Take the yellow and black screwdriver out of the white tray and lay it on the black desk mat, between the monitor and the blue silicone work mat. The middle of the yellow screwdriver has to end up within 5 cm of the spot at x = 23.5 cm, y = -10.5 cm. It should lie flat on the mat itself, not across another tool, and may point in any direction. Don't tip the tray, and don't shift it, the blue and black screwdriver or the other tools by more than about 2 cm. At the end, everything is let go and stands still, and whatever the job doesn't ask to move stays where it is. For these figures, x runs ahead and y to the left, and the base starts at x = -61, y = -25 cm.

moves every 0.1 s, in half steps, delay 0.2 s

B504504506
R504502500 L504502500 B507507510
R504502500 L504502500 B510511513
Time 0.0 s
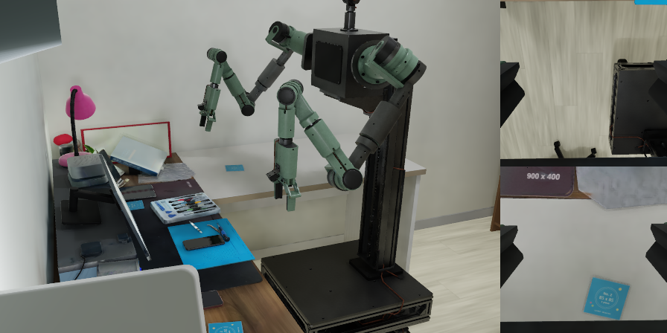C520 R446658805476597490463501593076e495640843 L524657596500600501465499594077e571633593 E500552

B513514515
B514515516
B514515517
B514515517
B514514516
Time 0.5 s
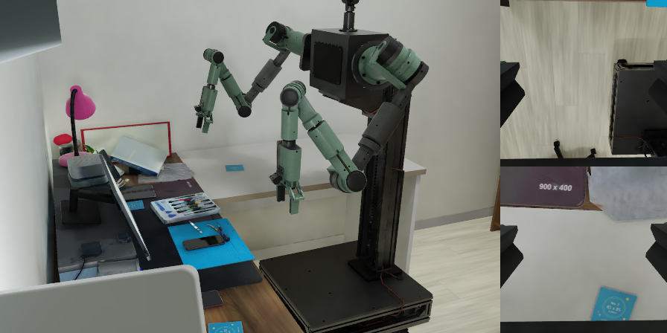C520 R442658796477597489460501592076e490640836 L527657589500600501462499593077e573633589 E500552

B514514516
B514514516
B514515517
B514515517
B514515517
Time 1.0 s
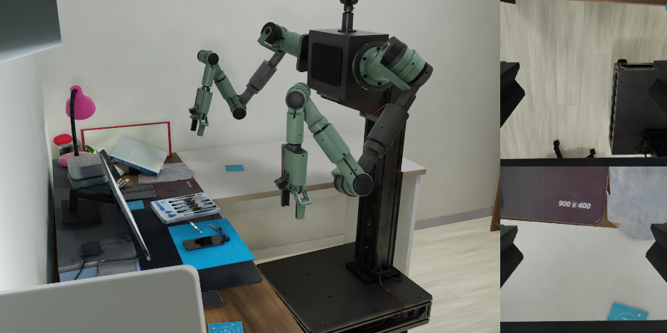C520 R438658784477597488457501590076e484640826 L530657580500600501459499591077e577633582 E500552

B514515517
B514514516
B513514517
B513514517
B513515517
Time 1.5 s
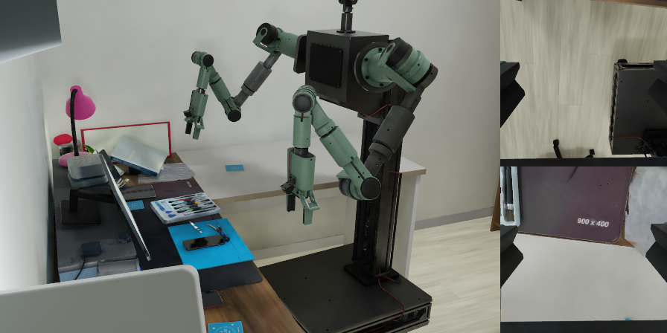C520 R433658771478597487453501588076e478640815 L534657571500600501455499589077e581633575 E500552

B514515517
B514515516
B514515516
B514514516
B514514517
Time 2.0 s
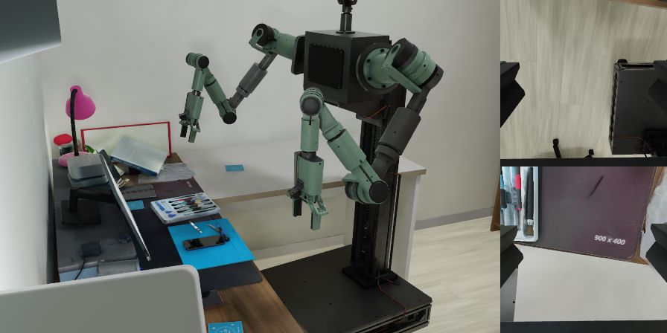C520 R430658759478597486450501586076e473640805 L538657563500600501452499588077e585633569 E500552

B514514517
B514514517
B514515517
B514515516
B514515517
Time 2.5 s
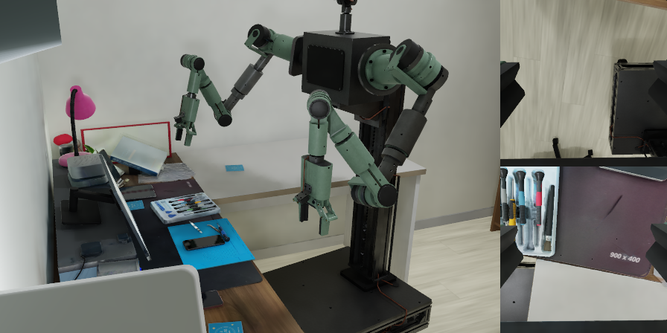C520 R427658748479597485447501585076e469640795 L542657556500600501449499586077e589633563 E500552

B514515517
B514514517
B514514517
B514514517
B514514516
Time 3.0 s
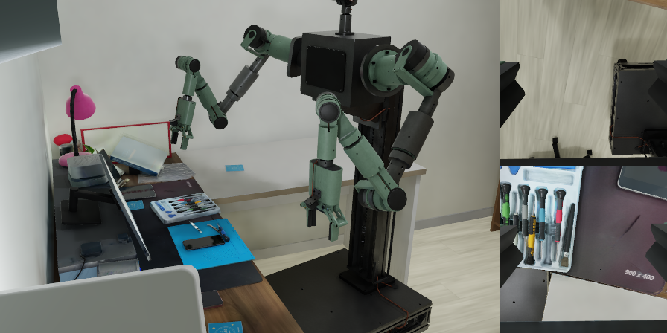C520 R425658735479597485443501582076e464640784 L547657548500600501446499584077e593633557 E500552

B514514516
B514515516
B514515517
B514515517
B514514517
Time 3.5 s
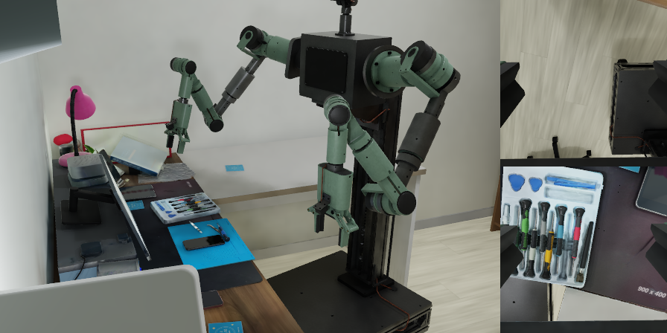C520 R423658722480597484440501580076e460640772 L552657540500600501442499582077e598633551 E500552

B514514517
B511510512
B507507508
B504504504
hold
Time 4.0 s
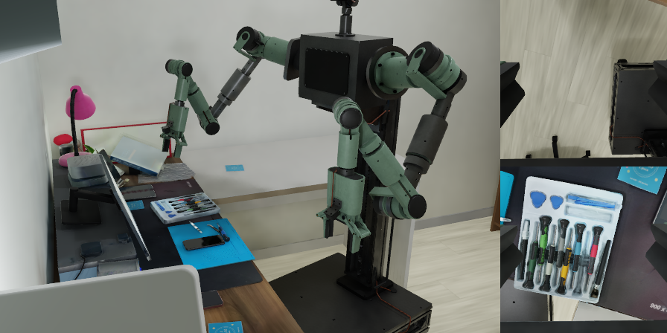C520 R421658711480597483437501578076e457640764 L557657534500600501439499580077e602633546 E500552

hold
hold
hold
R520514507504504495487
R539530515506508492487
R560548521509510489478
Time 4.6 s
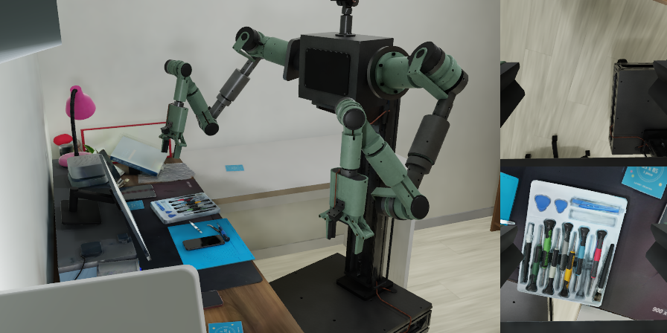C520 R422659711481597484438501579073e459642763 L558657533500600501439499579077e603633546 E500552

R573560526510512487489
R578570530511514486481e556524538
R577576528509514484488e557520544
R566584525511512486481
R559590522510512487490
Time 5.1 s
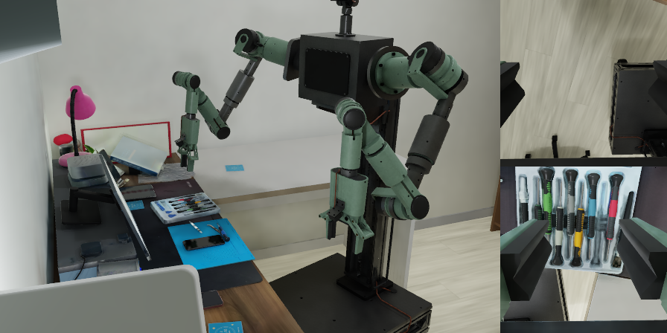C520 R440675718492599494448501585035e471647768 L558657533500600501439499579077e603633546 E500552

R539594515507508490490
R523596510505504494500
R511576506
R506556502
R502528501
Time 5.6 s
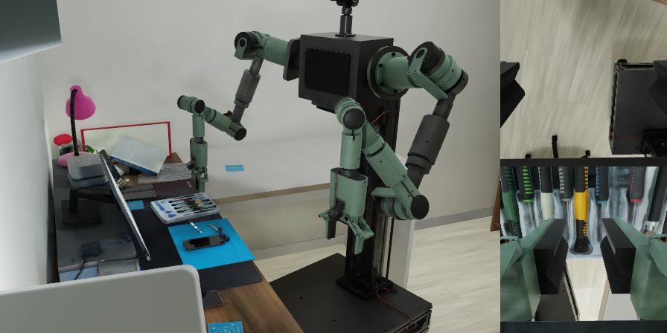C520 R449699721499600500454500589022e486650777 L558657533500600501439499579077e603633546 E500552

R502508501
hold
hold
R500514500
R500530500
R502530501
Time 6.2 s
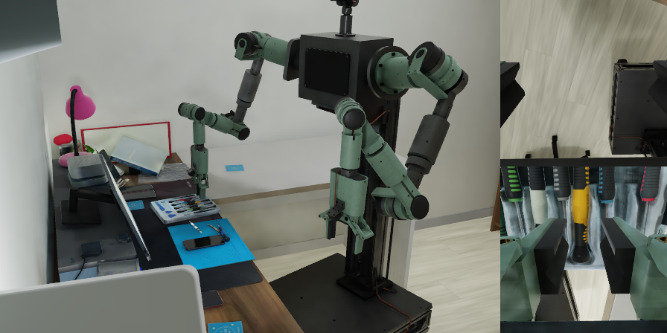C520 R448704721499600500454500589022e489650779 L558657533500600501439499579077e603633546 E500552

R502524501
R502518501
R502514501
R500506500
hold
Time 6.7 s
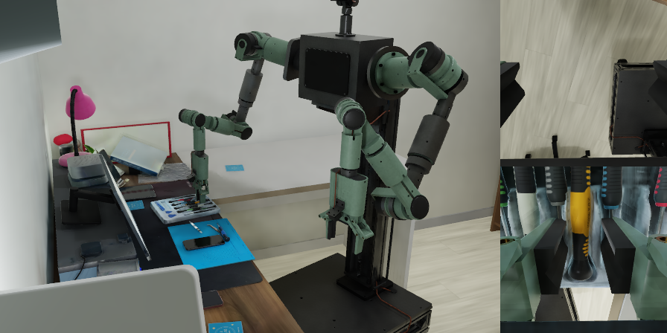C520 R449709721499600500454500589022e491650780 L558657533500600501439499579077e603633546 E500552

hold
hold
R500500500500500500478
R500500500500500500478
R500500500500500500488
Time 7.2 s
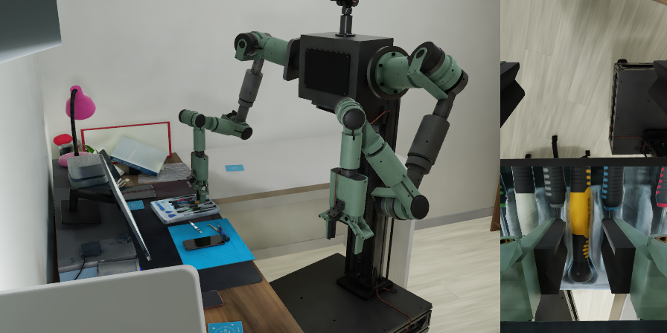C520 R449709721499600500454500589013e491650780 L558657533500600501439499579077e603633546 E500552

R504502498500500500490
R503498500500500500490
R502500501500500500490
R500488500
R500478500
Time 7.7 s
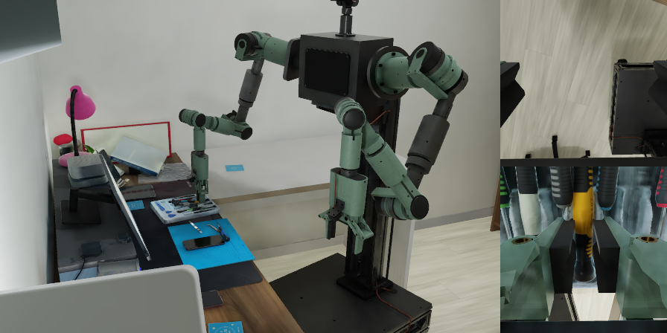C520 R449708721499600500454500589011e491650780 L557657533500600501439499579077e602633546 E500552

R498466499
R498456496
R496458492
R495464486
R497480490
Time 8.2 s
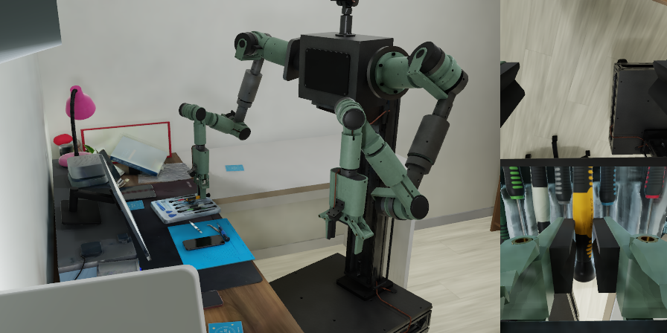C520 R449700721499600500454500589011e489650778 L557657533500600501439499579077e602633546 E500552

R498494496
hold
hold
R490498477500490500490
R481494453500480500490
R468494423500472500490
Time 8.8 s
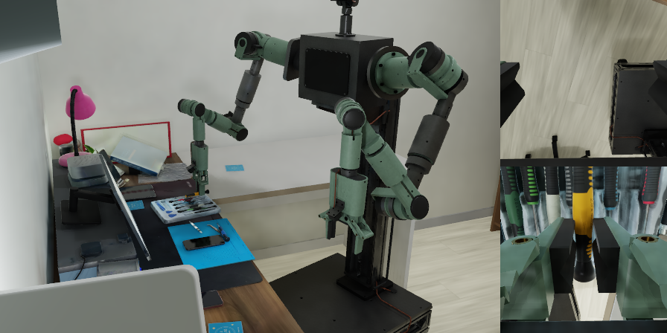C520 R449698718500600500452500588011e484650772 L557657533500600501439499580077e602633546 E500552

R461494405500466500490
R456494396500462500490
R454496392499460502490
R454498392499458502490
R456496393500458500490
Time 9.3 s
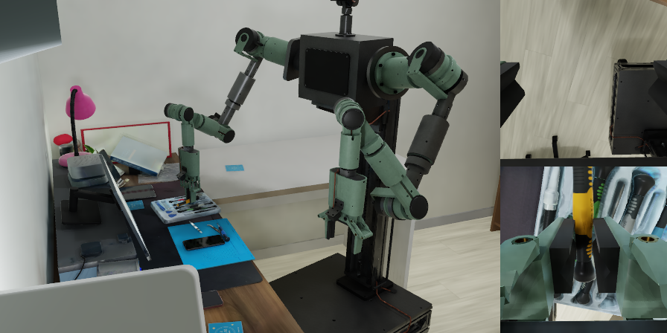C520 R438697692500600500424499564011e468645754 L557657533500600501439499580077e602633546 E500552

R455496390498458499490
R455496390497458500490
R455500390499460502490
R457504392500462500490
R459520401500466500490
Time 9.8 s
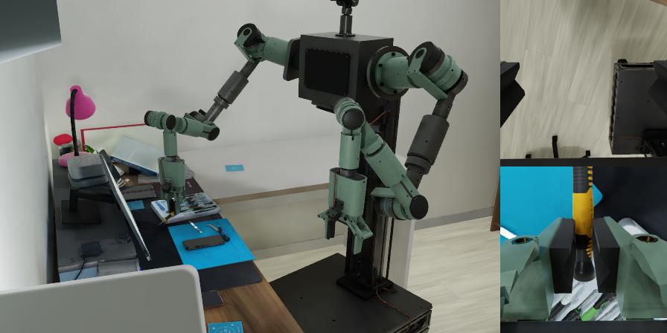C520 R425698664500600500405500530011e457635733 L557657533500600501439499580077e602633546 E500552

R464536412499468502490
R480544447499476502490
R493546477500484500490
R499536494501492498490
R500522497
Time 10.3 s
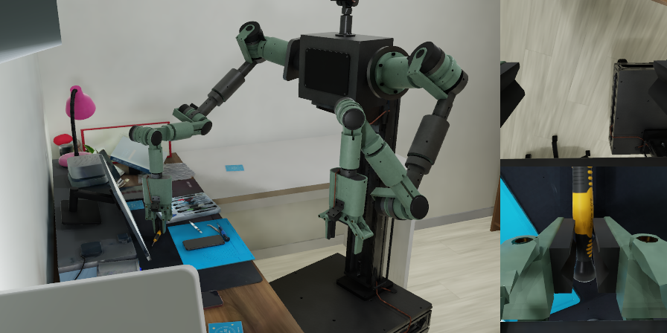C520 R419708649500600500400500508011e453627720 L557657533500600501439499579077e602633546 E500552

R501510498
hold
hold
hold
R500500500500500500517
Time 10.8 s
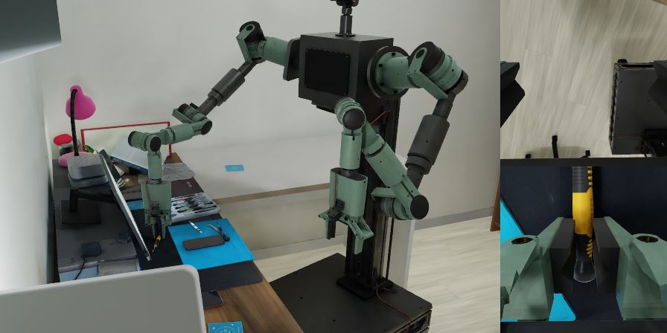C520 R419709648500600500400500507011e453627718 L557657533500600501439499579077e602633546 E500552

R500500500500500500517
R500500500500500500515
R500500500500500500505
hold
hold
hold
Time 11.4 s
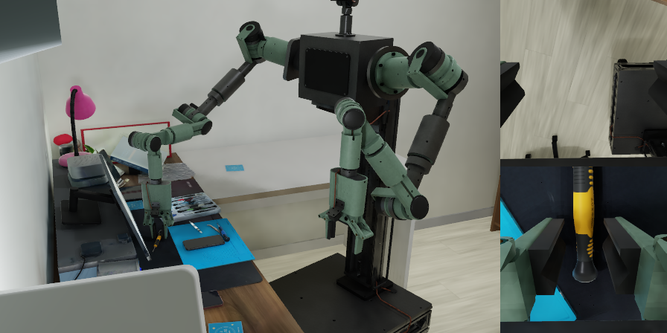C520 R419709648500600500400500507026e453627718 L557657533500600501439499579077e602633546 E500552

R500474500
R500448500
R514424505500500500509
R526408509499500502509
R527422511499500502517
R523440510500500500512
R512470507501500498508
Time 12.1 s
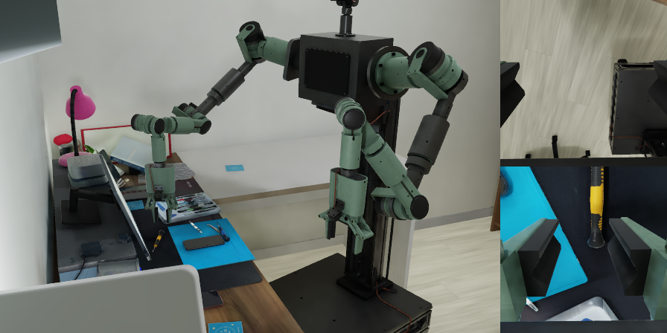C520 R425690649499600499400499506040e452626719 L557657533500600501439499579077e602633546 E500552

R502492501
hold
hold
hold
hold
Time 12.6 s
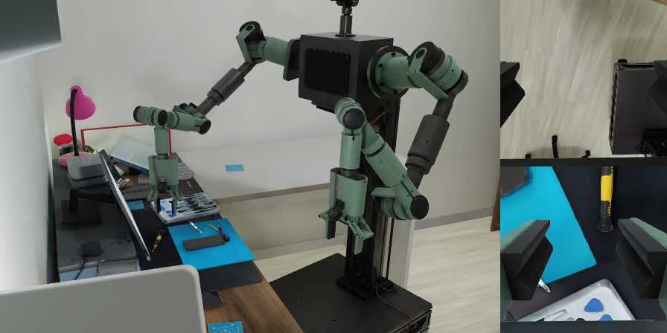C520 R426688651500600500400500507044e451626719 L557657533500600501439499579077e602633546 E500552

hold
hold
hold
hold
hold
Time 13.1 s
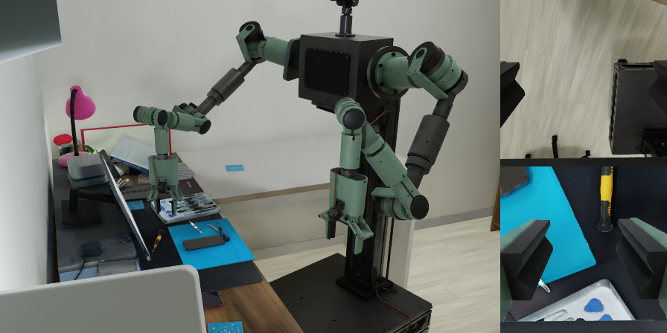C520 R426688651500600500400500507044e451626719 L557657533500600501439499579077e602633546 E500552

hold
hold
hold
hold
hold
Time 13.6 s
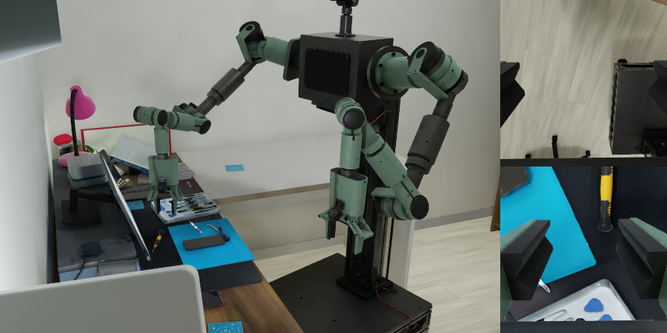C520 R426688651500600500400500507044e451626719 L557657533500600501439499579077e602633546 E500552

done
